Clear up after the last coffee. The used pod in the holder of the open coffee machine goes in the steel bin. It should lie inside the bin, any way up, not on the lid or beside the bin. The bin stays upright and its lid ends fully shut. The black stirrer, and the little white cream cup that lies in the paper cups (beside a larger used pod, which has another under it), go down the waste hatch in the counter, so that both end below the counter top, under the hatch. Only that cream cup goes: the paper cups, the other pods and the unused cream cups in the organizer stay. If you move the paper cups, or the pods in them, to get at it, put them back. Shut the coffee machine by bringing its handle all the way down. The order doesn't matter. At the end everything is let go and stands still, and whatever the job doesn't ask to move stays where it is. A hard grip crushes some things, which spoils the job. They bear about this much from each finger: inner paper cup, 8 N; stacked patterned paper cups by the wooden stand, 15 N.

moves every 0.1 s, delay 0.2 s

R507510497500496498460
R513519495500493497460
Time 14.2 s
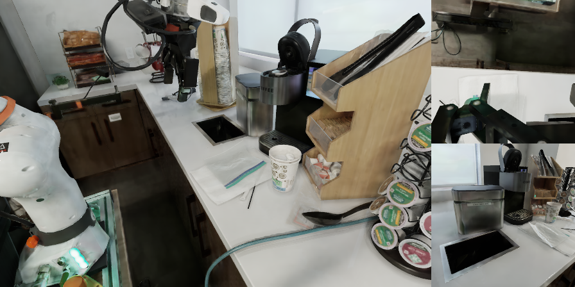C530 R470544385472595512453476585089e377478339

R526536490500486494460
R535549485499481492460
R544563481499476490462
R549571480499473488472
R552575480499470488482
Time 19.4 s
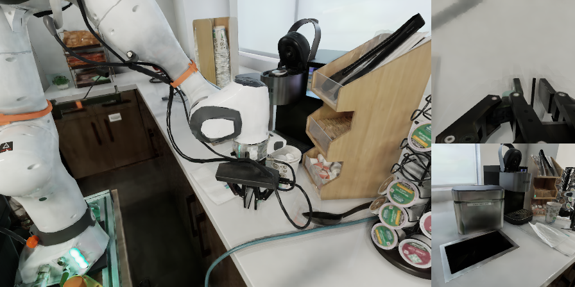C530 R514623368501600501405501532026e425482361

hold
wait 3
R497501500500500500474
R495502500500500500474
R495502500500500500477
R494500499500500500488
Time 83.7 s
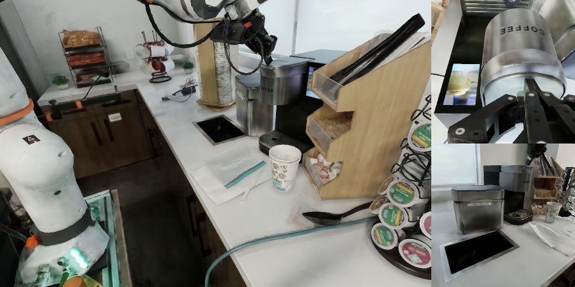C530 R539540440548582530446500584000e409477358

R490517493498503502500
R490510493498503503500
R490503493498503503500
R489496493498502503500
R489488492498502503500
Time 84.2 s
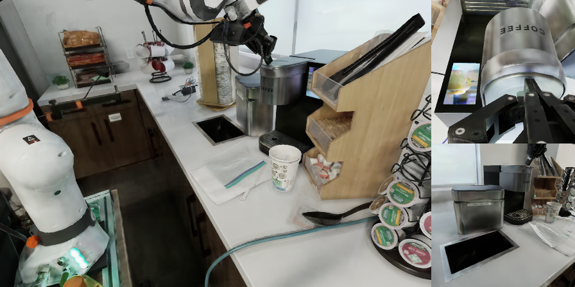C530 R539540440548582531446500584000e408476357

R490483492498503502500
R491481492498503502500
R492488493498503502500
R494495493498503502500
R495500493498503502500
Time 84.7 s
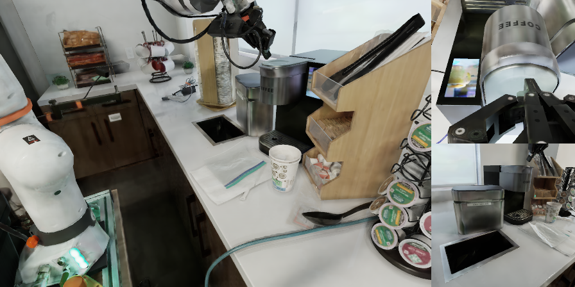C530 R537534440548582531445500584000e407476356

R495503493498503503500
R495503493498503503500
R495503493498503502500
R496501494498503502500
R497500495
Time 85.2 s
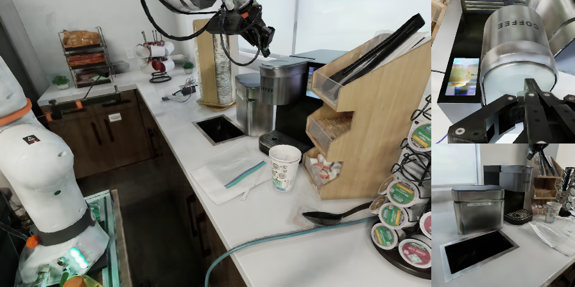C530 R537535439547583530446500584000e407476356

R498499498
hold
hold
hold
R493497497499500501540
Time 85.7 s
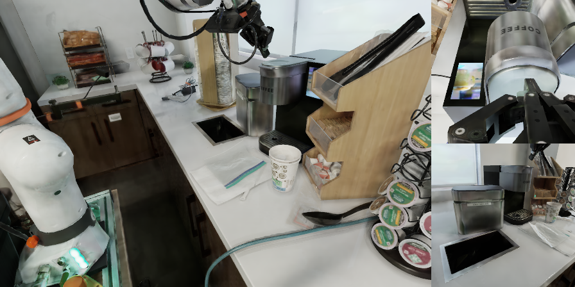C530 R536534438547584528448500585000e406476355

R486494492499500502540
R475487485498500505540
R466481480497499506540
R462479477496499507540
R462478477497499506540
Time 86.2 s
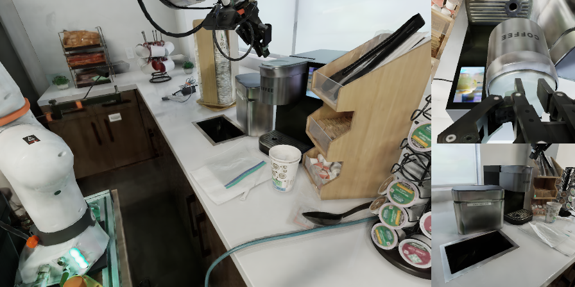C530 R531532435543587525448501586033e404476352

R468483482497500505540
R475489486498500504537
R485496492499500503527
R493501497499500501517
R498504499500500500507
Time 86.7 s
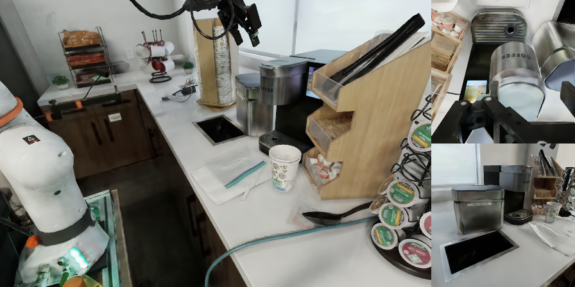C530 R520525428537590522448500585082e398476345

R500505501
R500505501
R500505501
R500504501
R501502501
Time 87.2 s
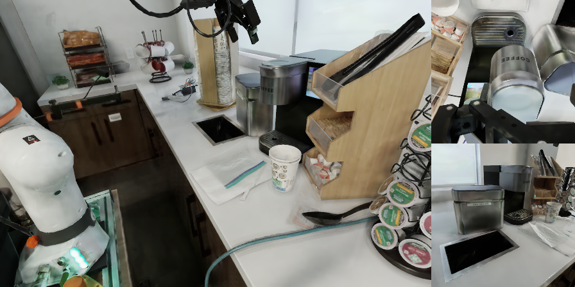C530 R519525427537590522448500586089e397476345

hold
R502499501
R502499502
R501499502
hold
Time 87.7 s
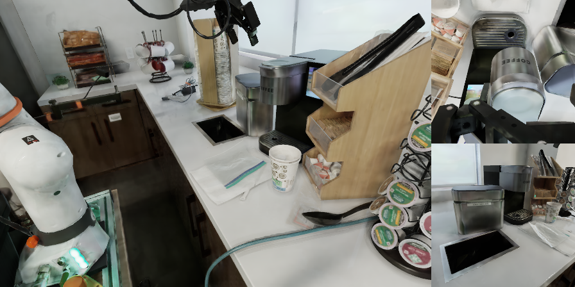C530 R519526427537590522448501586089e397476345

hold
hold
hold
hold
hold
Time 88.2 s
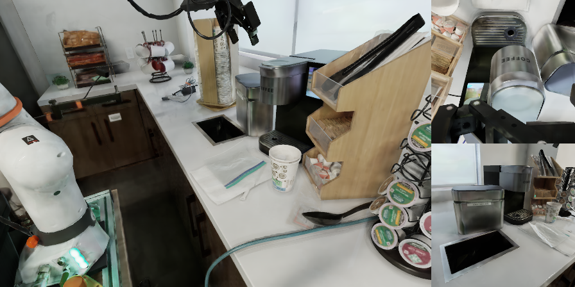C530 R519526427537590522448501586089e397476345

hold
hold
hold
hold
hold
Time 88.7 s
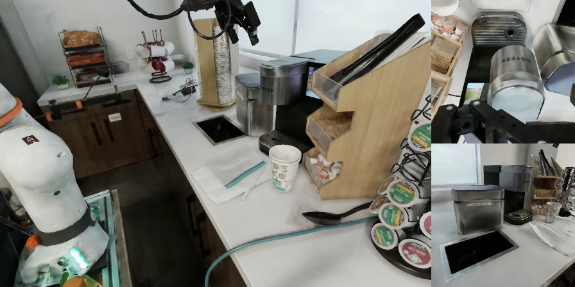C530 R519526427537590522448501586089e397476345

hold
hold
hold
hold
hold
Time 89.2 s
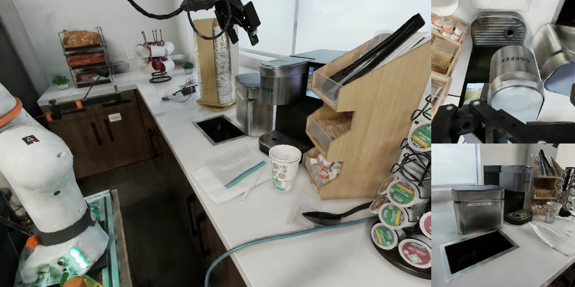C530 R519526428537590522448500586089e397476345

done
